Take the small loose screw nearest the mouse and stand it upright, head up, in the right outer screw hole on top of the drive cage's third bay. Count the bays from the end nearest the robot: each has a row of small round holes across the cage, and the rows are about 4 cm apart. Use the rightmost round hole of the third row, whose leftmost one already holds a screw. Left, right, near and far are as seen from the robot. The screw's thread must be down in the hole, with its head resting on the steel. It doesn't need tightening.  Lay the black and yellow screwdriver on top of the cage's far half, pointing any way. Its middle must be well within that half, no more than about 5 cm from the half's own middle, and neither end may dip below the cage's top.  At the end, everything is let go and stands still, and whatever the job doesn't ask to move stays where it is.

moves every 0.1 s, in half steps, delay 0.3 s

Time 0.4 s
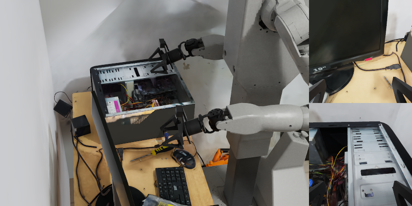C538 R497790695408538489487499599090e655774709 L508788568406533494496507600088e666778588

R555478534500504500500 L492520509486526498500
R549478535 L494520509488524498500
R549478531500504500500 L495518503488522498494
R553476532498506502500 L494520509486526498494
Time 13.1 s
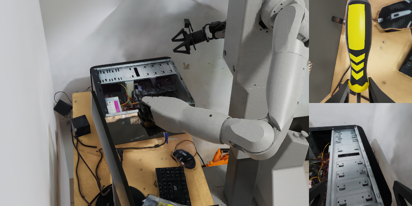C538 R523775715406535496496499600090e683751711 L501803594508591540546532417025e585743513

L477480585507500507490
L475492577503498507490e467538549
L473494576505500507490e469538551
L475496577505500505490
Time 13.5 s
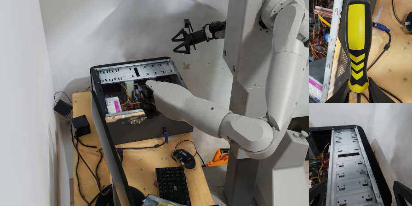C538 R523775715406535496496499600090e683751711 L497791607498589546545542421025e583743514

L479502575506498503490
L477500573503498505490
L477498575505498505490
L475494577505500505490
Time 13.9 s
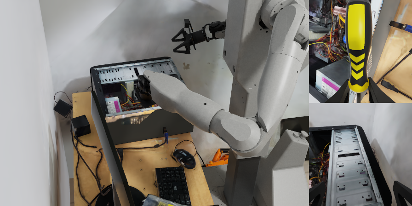C538 R523775715406535496496499600090e683751711 L492789622494587549543546423025e576750523

L471494574505500505490
L469496574503500505490
L469496574503500505490
L467498573
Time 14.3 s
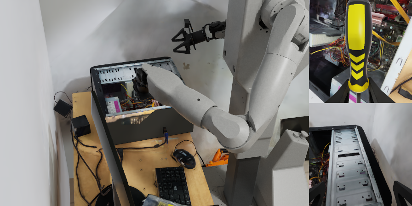C538 R523775715406535496496499600090e683751711 L488789636491586551543549424025e570754533

L465498573504500501490e464516567
L463498573e466514569
L478498547
L476500545502502498490
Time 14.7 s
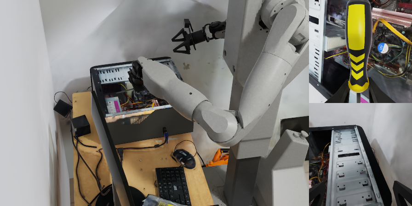C538 R523775715406535496496499600090e683751711 L482789650490585552542551425025e563757543

L467502549
L455506559502500498490
L459500574504502499490
L464496579505504497490
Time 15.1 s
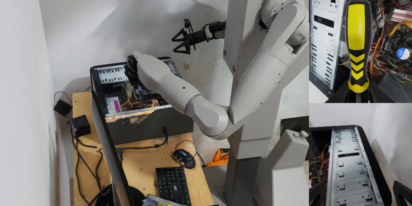C538 R523775715406535496496499600090e683751711 L477790660490584553542552426025e557758554

L463500575505504497490
L472498544
L472500542
L469502551500502498490
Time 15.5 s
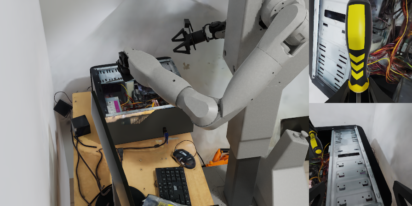C538 R523775715406535496496499600090e683751711 L470791673493583555542552426025e550757566

L456508557501502496490
L475496549
L482498548
L478510543
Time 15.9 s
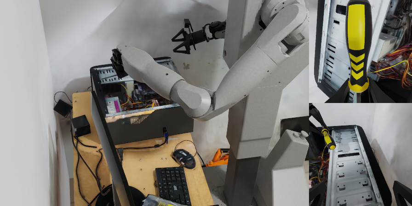C538 R523775715406535496496499600090e683751711 L463792681494583555543552426025e545755576

L473522536500500498490
L480516531
L488514524
L493516517
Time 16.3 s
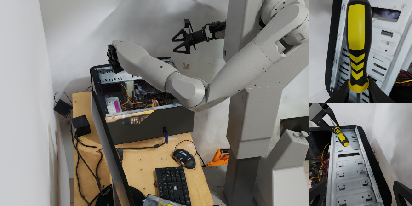C538 R523775715406535496496499600090e683751711 L459793690496582557542553426025e542752586

L494518509
L495518503
L496518501
L495516503
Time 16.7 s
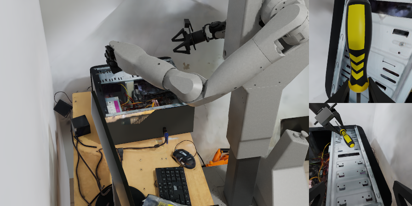C538 R523775715406535496496499600090e683751711 L457796695496582557542553427025e540751592

L497516506e491490505
L499512506e491488503
L496504501
L492498499
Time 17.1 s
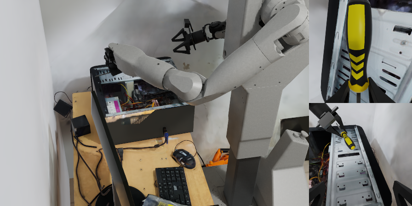C538 R523775715406535496496499600090e683751711 L456799695496582557542553426025e540751593

L494498499
hold
hold
hold
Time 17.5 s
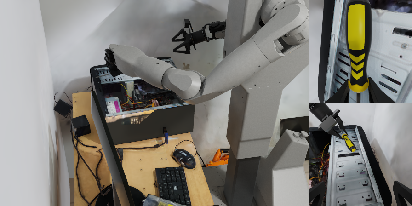C538 R523775715406535496496499600090e683751711 L456801696496582556541553426025e539750593

L498502500
L498504500
L500506500
L500508500
L502510500
L502512500
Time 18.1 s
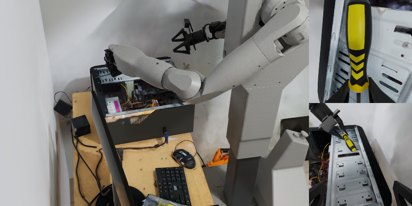C538 R523775715406535496496499600090e683751711 L456801696496582557542553426025e539750593

L504512501
L504514501e494494497
L504516499e493492495
L500500500500500500490
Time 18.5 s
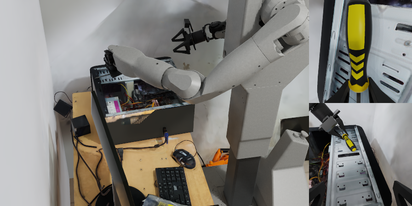C538 R523775715406535496496499600090e683751711 L455802696496582557542554427025e539750593

L500500500
L502504500
L502506498
L503506496498500500514
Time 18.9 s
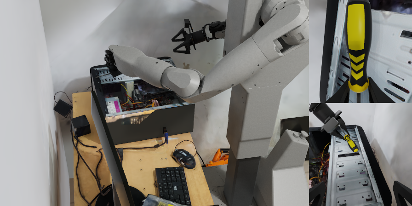C538 R523775715406535496496499600090e683751711 L456802698496581559541555427025e538749593

L501506496498500500513
L501506496498500500511
L501506494
L501506494
L503504496
L502504498
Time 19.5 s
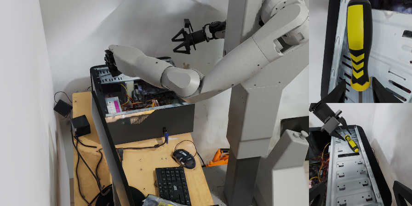C538 R523775715406535496496499600090e683751711 L456802698496580559541555428036e538749593

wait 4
L501478484
L503454468
L511430457502498500500
L513416449502494498500
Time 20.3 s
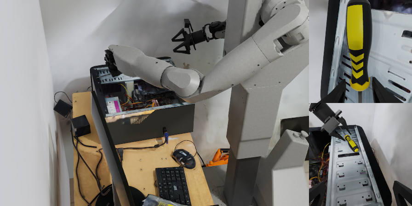C538 R523775715406535496496499600090e683751711 L456802698496581558541554427036e538749592

L526442444501488496495
L536474443499482492495
L545494441498478489500
L551508440496478487495
